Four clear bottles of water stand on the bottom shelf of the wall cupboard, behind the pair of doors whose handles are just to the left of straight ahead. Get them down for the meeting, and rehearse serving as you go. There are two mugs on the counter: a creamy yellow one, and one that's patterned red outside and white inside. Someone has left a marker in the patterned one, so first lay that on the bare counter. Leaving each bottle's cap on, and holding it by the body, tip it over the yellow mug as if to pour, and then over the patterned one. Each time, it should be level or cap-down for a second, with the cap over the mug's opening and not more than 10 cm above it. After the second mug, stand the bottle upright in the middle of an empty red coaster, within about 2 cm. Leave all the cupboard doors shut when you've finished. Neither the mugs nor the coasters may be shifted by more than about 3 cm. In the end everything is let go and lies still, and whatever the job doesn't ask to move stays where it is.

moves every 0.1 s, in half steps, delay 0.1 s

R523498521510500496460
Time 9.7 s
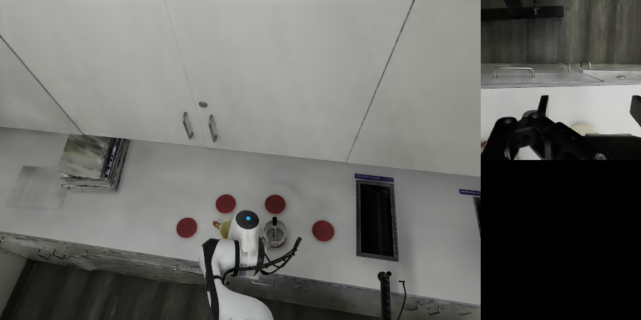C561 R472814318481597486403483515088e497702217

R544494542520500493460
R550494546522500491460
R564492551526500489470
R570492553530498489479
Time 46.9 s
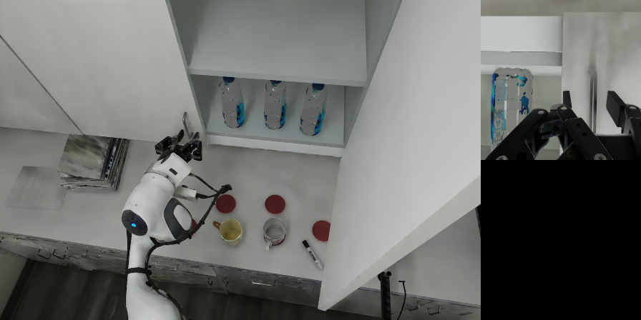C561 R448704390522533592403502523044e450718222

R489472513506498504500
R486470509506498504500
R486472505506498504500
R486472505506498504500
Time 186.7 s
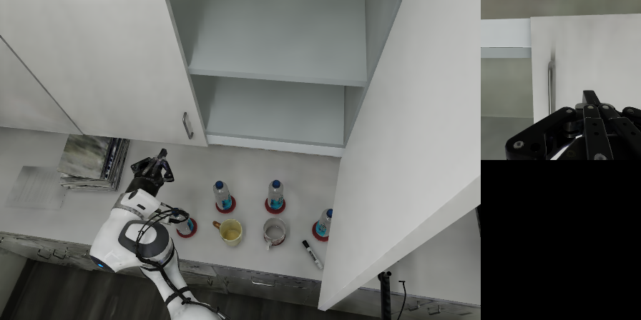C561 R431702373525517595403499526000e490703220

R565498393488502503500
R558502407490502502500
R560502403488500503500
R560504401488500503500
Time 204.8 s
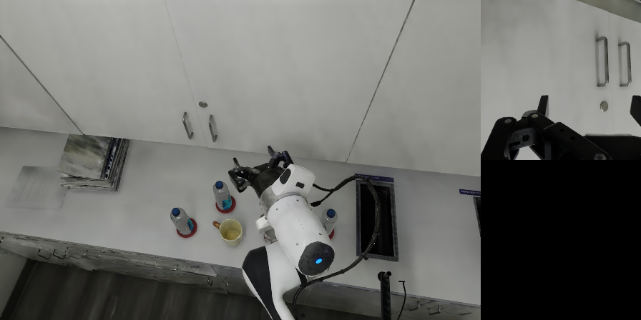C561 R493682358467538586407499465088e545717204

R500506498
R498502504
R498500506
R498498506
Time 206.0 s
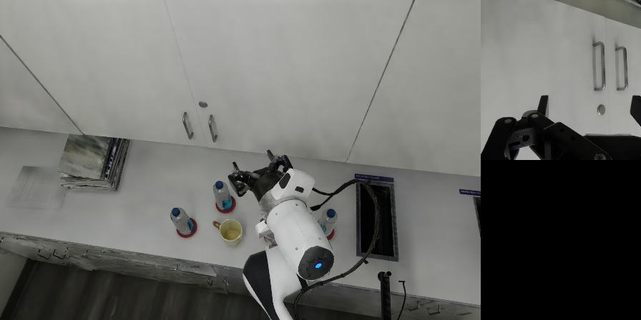C561 R493683356466539586407498464088e545717203

R502496504
hold
hold
hold
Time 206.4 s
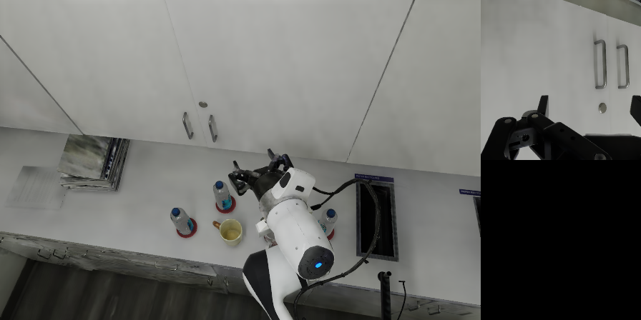C561 R493682357467538586406499465088e545717203

hold
hold
hold
hold
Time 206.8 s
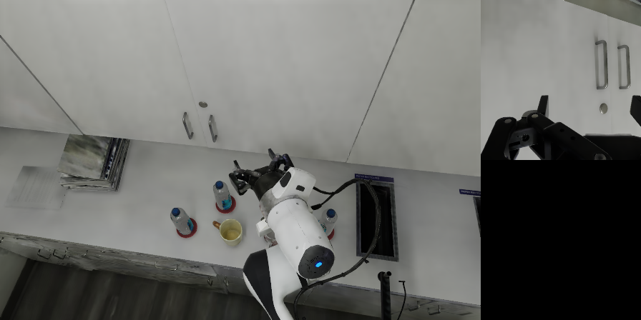C561 R494683357467539586406499465088e545717203

hold
hold
hold
hold
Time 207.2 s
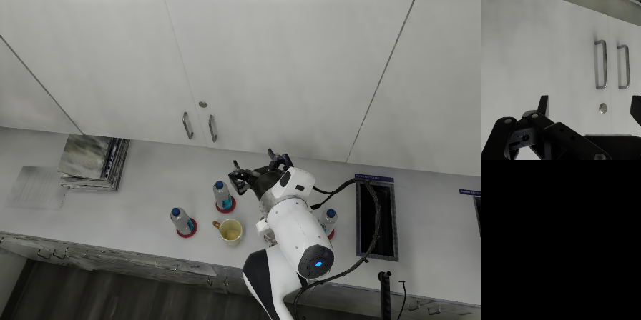C561 R493683357467538586406498465088e545717203

hold
hold
hold
hold
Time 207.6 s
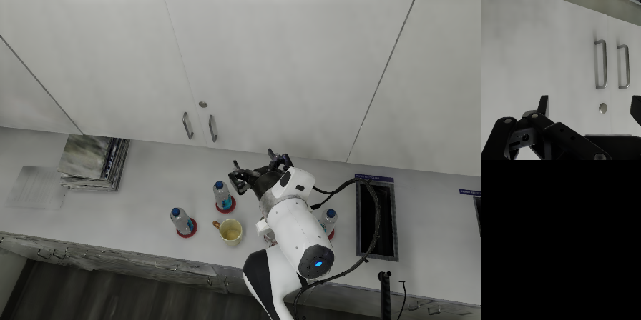C561 R493683357467538586406498465088e545717203

done
